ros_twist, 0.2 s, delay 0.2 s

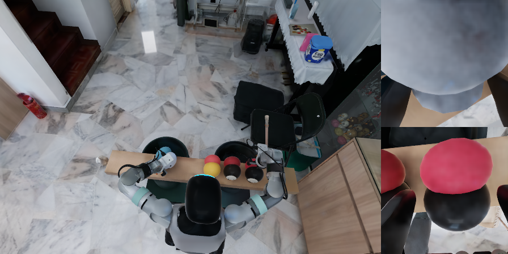R 299 -295 919, 22 -2 -98, -6 -100 1, 75. L 283 213 824, 35 1 -94, -69 -67 -26, 70. Camera -145 27 1869, 57 3 -82, 7 -100 1

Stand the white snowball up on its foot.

right_twist: {linear: {x: 0.000, y: 0.000, z: 0.000}, angular: {x: 0.00, y: 0.00, z: 0.00}}
right_gripper: {position: 0.075}
left_twist: {linear: {x: -0.001, y: -0.001, z: 0.002}, angular: {x: -0.02, y: 0.01, z: 0.01}}
left_gripper: {position: 0.070}
